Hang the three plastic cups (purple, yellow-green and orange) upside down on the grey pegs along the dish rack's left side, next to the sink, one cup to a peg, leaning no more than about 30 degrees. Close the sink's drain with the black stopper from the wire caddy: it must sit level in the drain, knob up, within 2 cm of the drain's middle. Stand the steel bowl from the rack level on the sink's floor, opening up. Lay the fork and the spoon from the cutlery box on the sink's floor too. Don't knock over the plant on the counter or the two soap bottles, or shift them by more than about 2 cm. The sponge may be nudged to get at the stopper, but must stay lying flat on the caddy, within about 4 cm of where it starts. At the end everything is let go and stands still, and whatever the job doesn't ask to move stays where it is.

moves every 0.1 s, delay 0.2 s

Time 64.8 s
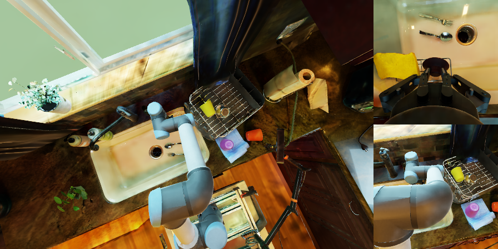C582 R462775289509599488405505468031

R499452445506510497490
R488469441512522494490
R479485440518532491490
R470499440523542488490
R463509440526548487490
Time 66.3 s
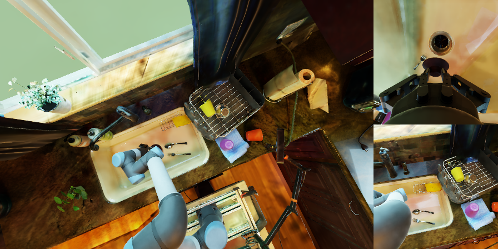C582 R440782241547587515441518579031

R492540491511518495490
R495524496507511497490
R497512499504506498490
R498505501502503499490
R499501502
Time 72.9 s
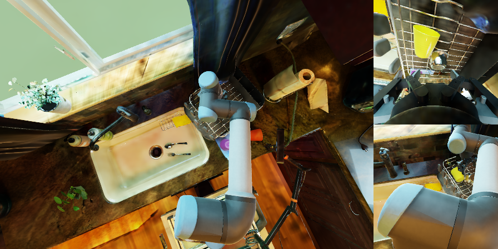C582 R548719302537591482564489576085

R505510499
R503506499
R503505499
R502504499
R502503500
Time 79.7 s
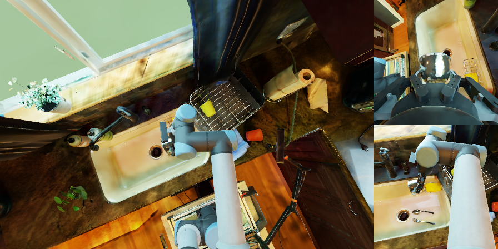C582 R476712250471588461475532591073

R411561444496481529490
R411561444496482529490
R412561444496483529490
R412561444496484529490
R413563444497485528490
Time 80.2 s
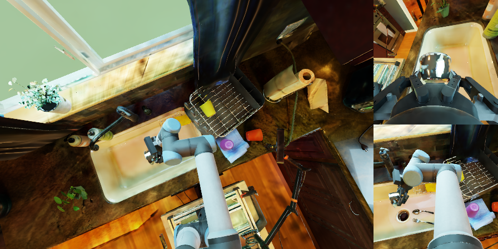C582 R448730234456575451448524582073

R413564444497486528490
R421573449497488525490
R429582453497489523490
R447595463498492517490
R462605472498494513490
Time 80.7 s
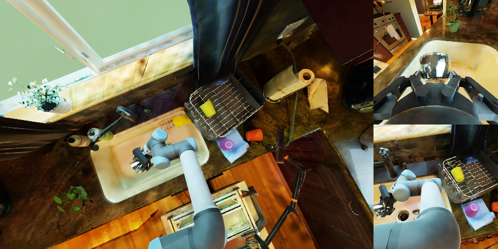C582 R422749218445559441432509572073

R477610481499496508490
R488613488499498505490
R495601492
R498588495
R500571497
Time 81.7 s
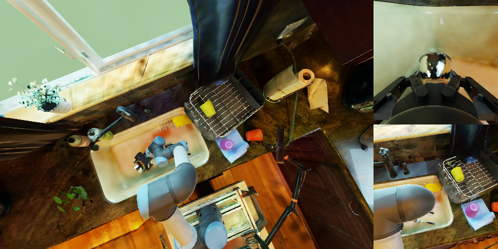C582 R410800210441550436427500568073

R501512499
R501507499
R501504499
R501503499
R501502499
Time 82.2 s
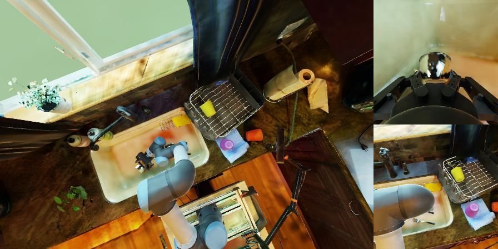C582 R410805210441550436427500568073

hold
hold
hold
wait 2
R500500500500500499514
R500500500500500499512
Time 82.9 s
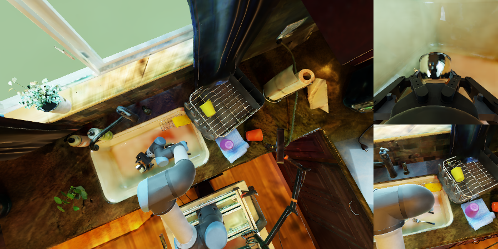C582 R410806210441550436426500568073

R500500501504500495512
R500500501509500492512
R501500501518500484510
R501499502525500478500
R501498503532500471500
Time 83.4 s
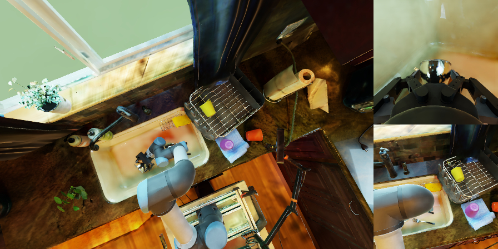C582 R411806210443553438427501568085

R500497504537500467500
R500495505541500464500
R500493505543500463500
R500491506544500463500
R500490506544500463500
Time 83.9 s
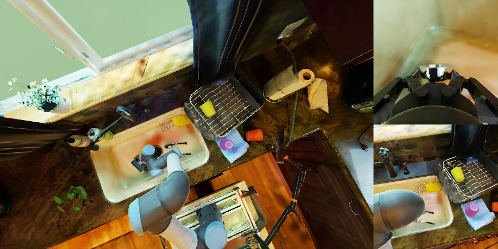C582 R412808210465584459426502567085

R499489505542500465500
R499488505539500467500
R497489504533500473500
R497489504526500479500
R497492502518500486500
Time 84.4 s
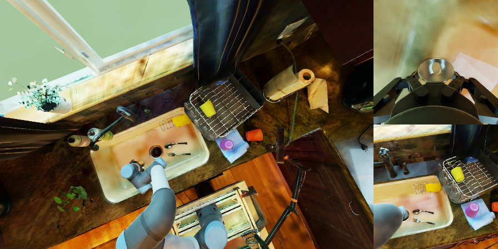C582 R413807211502600500426502567085

R497495501511500492500
R497497500506500495500
R498498500503500498500
R498499500501500499460
R498499500501500500460
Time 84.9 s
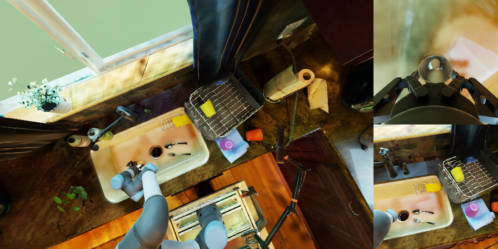C582 R412804212517597518426500568085

R498500500500500500460
hold
R499500500500500500460
R500501499500500500460
R500501499500500500460
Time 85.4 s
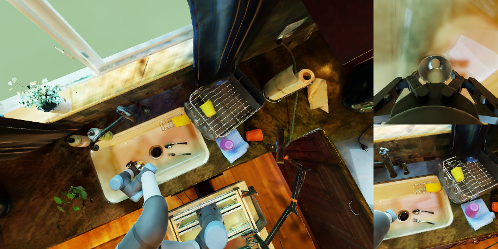C582 R412804212518597519426500568083

hold
R501497500494500505490
R501494500489500509490
R501491499479500518490
R500488500471500526490
R500489500464500534490
R499489500460500539490
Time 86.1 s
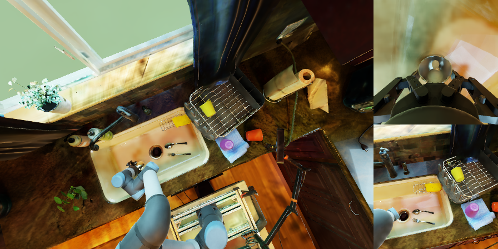C582 R412804211511599511427501568083

R498492501457500542490
R498494501456501544490
R498499501457501542490
R499503501458501541490
R499504502465502534490
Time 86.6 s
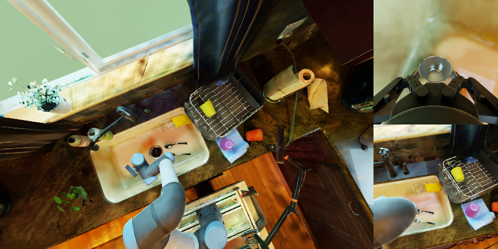C582 R412803210474591469426502567082

R499505504472502528490
R500503504481502519490
R500502504489502512490
R500501503494501507514
R501500503498501503500
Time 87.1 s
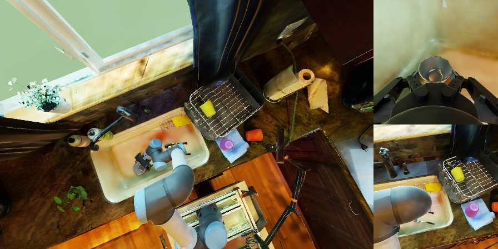C582 R411804210448562441426501567082

R501500503
R501499502
R501499502
hold
hold
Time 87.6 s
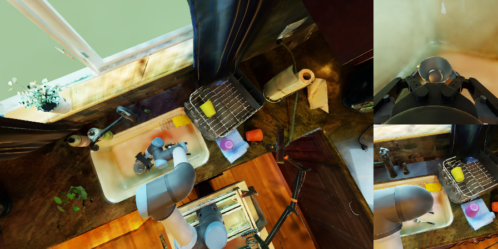C582 R411804211445558440426501568085

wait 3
R501508501
R502516502
R508516509
R514515516
R522503524
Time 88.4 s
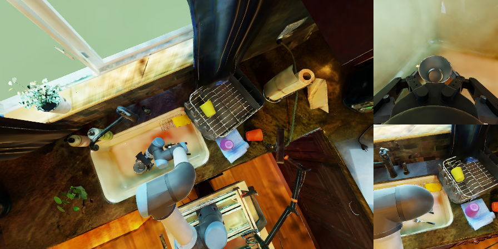C582 R412806211445558440426500568085

R528492531
R533470534499501499500
R536449536500503499500
R543431537500508496500
R550418538500513493500
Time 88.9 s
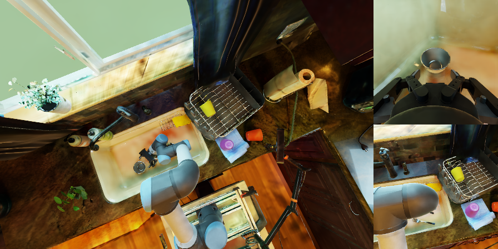C582 R418805218445558440427501568085

R556411537500517490494
R560407537500520489494
R562406537500522488491
R564406536500523487490
R566408537500525487494
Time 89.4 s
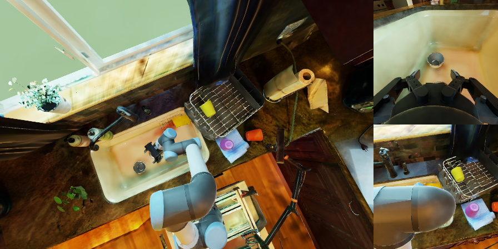C582 R433781230442562448437505577082

R569410538500526487495
R572413540500528487500
R574416541500530487500
R577420543500532487500
R580423544499533487500
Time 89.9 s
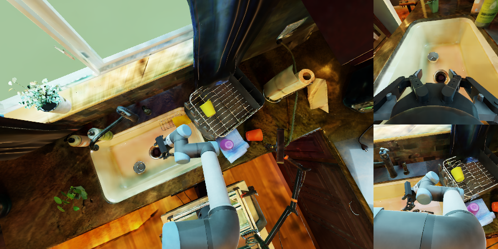C582 R453754242439570464460512591074

R583427546499535487500
R585429548499536487500
R588432550499538487500
R589435551499539487500
R593442554500541488500
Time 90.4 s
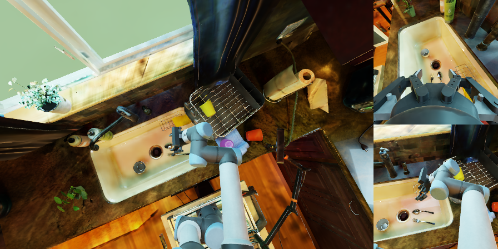C582 R477732255440579484495516599074

R596448555500543488500
R599460557500545489500
R602470559501547490500
R602481559501548491500
R602490559502549492500
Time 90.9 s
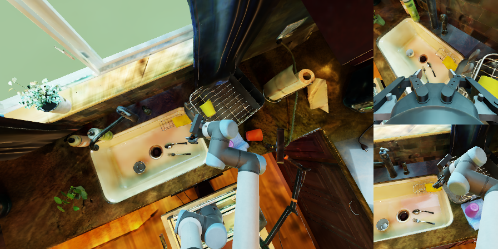C582 R504716272449586508539515591074

R590500553502543493500
R578509547501538494500
R554518536501527496500
R535526527501518497500
R520522517500511499500
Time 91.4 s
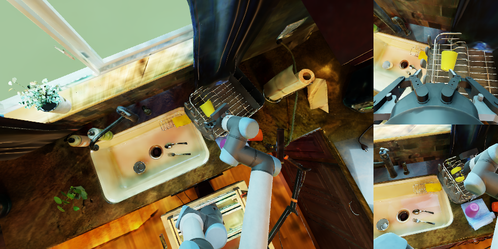C582 R532714288466589529577509563074

R510517510500506499500
R505511505
R502507502
R501505501
R500504500
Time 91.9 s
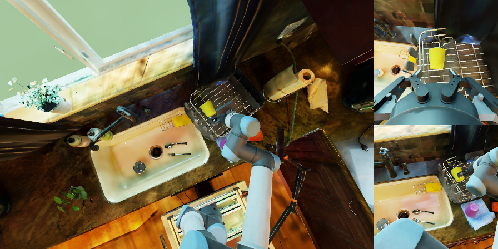C582 R539719293471590534584507554074

R500503500
R500502500
hold
hold
hold
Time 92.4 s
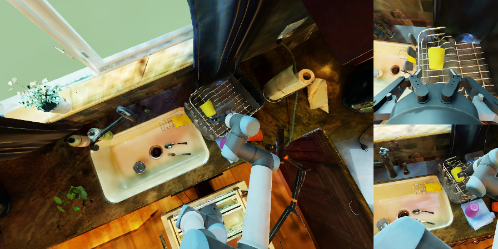C582 R539720294472590534585507553074

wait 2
R496510505
R494520510
R491531515501501500500
R489539519
R488539518
R488537516
R491527511
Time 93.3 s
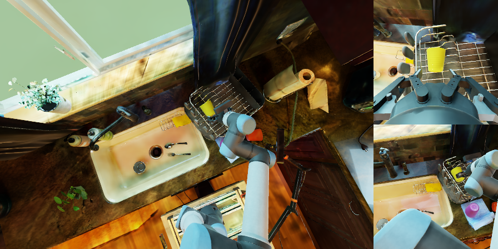C582 R537726297472590534585507553074

R494518507
R497510504
R498506502
R499503501500500500460
R500500500500500500460
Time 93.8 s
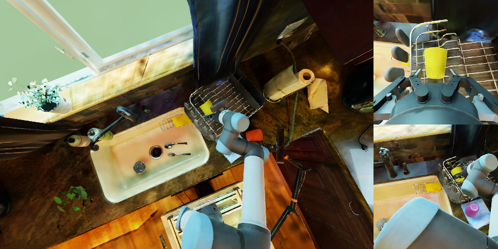C582 R535734300472590535585506552074

R501499499500500500460
R501498499
R501498499500500500460
R501496498500500500460
R501496499500500500460
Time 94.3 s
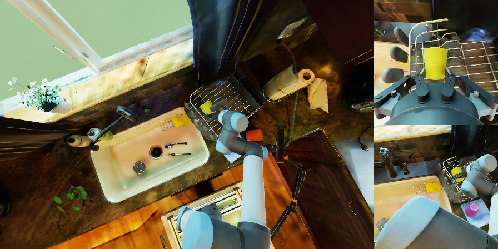C582 R535735300472589535585507552054

R501496499500500500460
R501496499
R501496499
R501496499
R501496500
R501497500
R501498500
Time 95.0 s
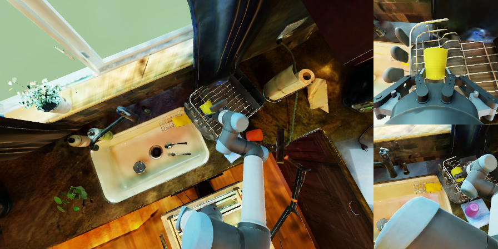C582 R534734300472590534585507552054

hold
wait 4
R501488499
R502475498
R504452495500499499490
R505432493500498498490
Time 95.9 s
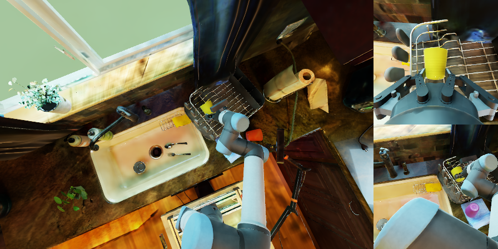C582 R535733300472590534585507552054

R500427489504488487490
R495427486507479477490
R489439484510469467490
R485450484512463460490
R482459484512459456490
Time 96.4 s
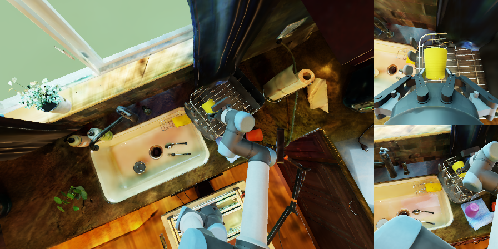C582 R535716297477591535581498559054

R480464484512458453490
R478466484510458451490
R477467483509458450490
R476465483508460448490
R476464482507461447490
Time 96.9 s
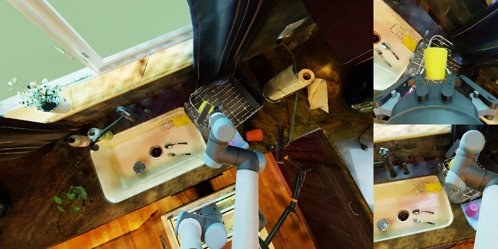C582 R530703293503591542540460582054

R476463482507462446490
R475463482506463446490
R474470481504465445490
R473478480503467443490
R472493479501470441490
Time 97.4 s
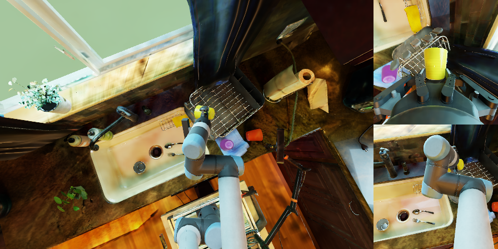C582 R524692288530577556478448583054

R471506478500473440490
R472521478500478443490
R473531478499481446490
R479537482499487459490
R485541486499492471490
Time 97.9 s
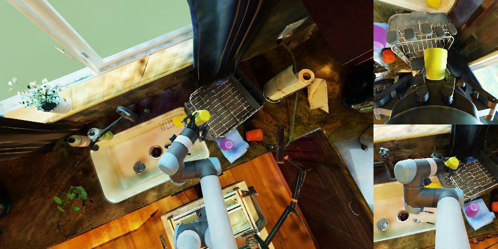C582 R516690283550550571430476567054

R490533490499495483490
R494524494499498490490
R496516497499499495490
R498510498
R498507499
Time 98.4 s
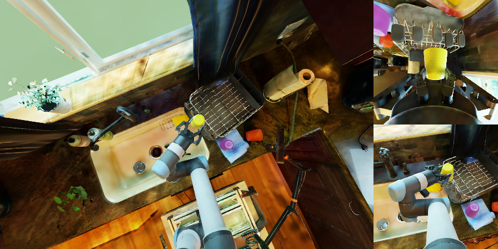C582 R512699279556535575420498560054

R499505499
R499504500
R499502500
hold
hold
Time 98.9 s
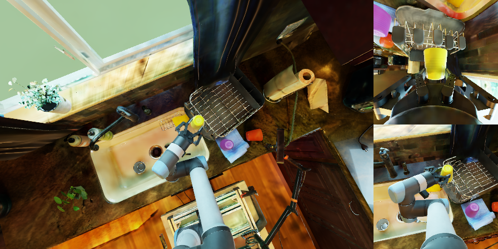C582 R511701279556534575420500560054

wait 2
R500510501
R500520502
R500532503501500500490
R500542503
R499546504
R498547504
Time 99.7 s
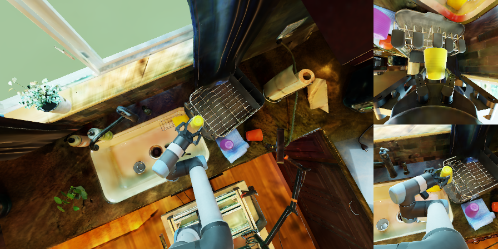C582 R511705279556534575420500560053

R499545504
R501542504
R503538504
R505534504
R505525503
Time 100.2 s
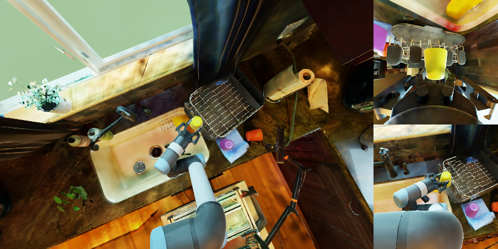C582 R510718280556534576420500560053

R504516502
R503509501501500500514
R502504501501500500514
R501502501501500500514
R501501501500500500514
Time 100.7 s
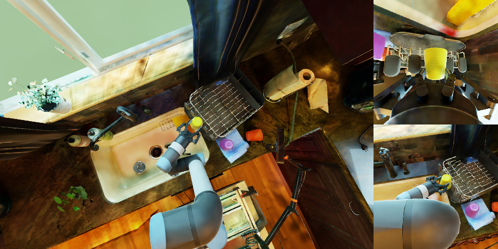C582 R511725281556534576420500560053

R501500501500500500513
hold
hold
hold
hold
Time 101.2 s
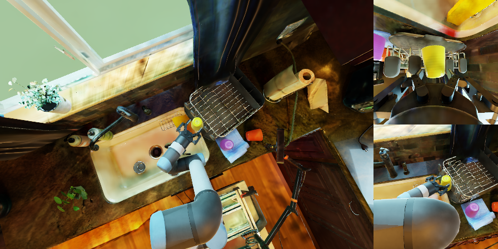C582 R512726281556533576420500560067

hold
R495492493
R490484486
R491475478496499499500
R494469471491498499500
R511468469480497497506
R527470469470495496506
R545473468459492497510
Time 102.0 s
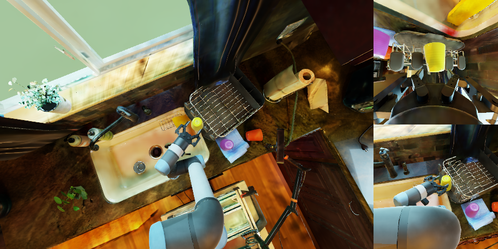C582 R510721277556536575419502559068

R559476467451490499510
R569482464447488505505
R575487461445487510500
R578492459446487517500
R580495458447487523500
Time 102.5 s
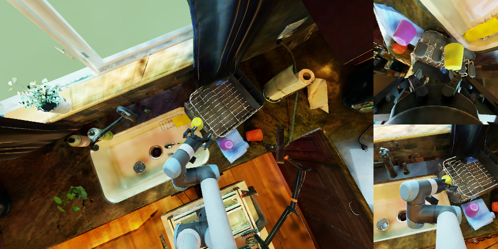C582 R524714269551563558415527545077

R579502458452487530500
R578507459457489536500
R568515464466491536500
R559521469473494534500
R541526478482496525500
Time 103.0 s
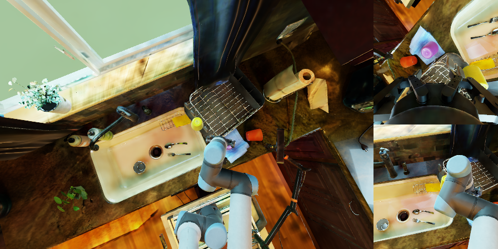C582 R548714258526595519404523518078

R527530486489498517500
R516524492494499510500
R508517496497499505500
R504511498499500503500
R501507498
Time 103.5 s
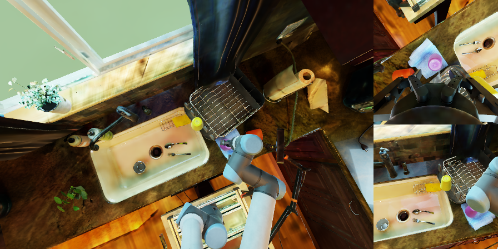C582 R560721252502600501401502512078

R500504499
R500503499
R500502499
hold
hold
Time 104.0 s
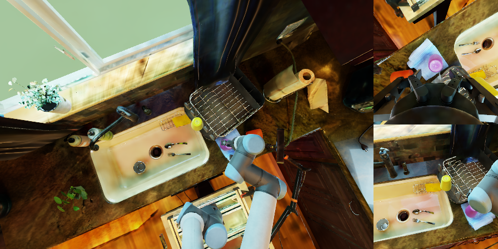C582 R561723252500600500401500512078

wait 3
R500512501
R500524501
R500536501
R500545501499500499500
R500544500
R500542500
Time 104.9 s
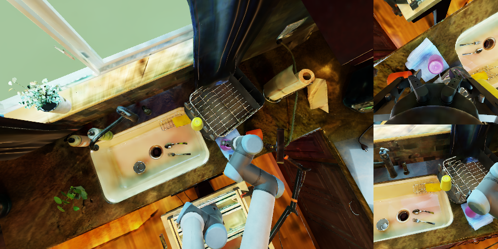C582 R561728252500600500401500512078

R499530500
R499519500
R499510500500500500460
R499505500500500500460
R499502500500500500460
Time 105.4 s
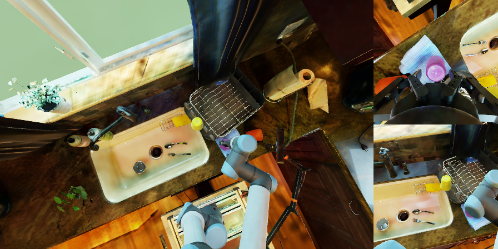C582 R561739252500600500401500512078

hold
R499500500500500500460
R499500500500500500460
R499500500500500500460
R501489497500500500460
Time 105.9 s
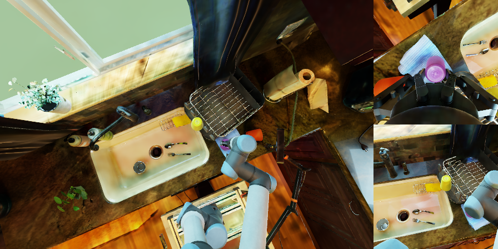C582 R561740252500600500401500512056

R502478495
R504457490
R506439487
R506424487501498500490
R504415488501496500490
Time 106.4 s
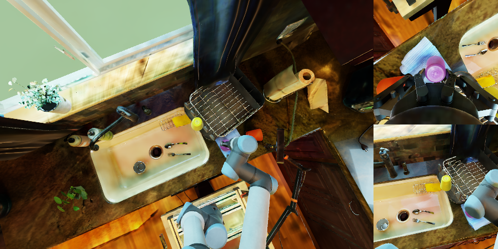C582 R561736250500600499401500512056

R492413500501489500490
R480414511501482500490
R464420528501473499490
R451424541501466499490
R439435552501459500490
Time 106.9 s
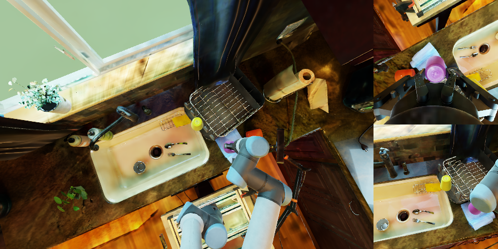C582 R560713249500600499400500504056

R431445560501455500490
R425461565500451500490
R420473569500449500490
R418486571500447500490
R416495572501446500490
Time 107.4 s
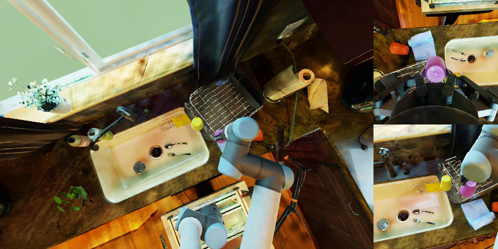C582 R542695264500600500407500463056

R416499573501446500490
R416501573501446500490
R418501572500447500490
R419500570500448500490
R430504561500455500490
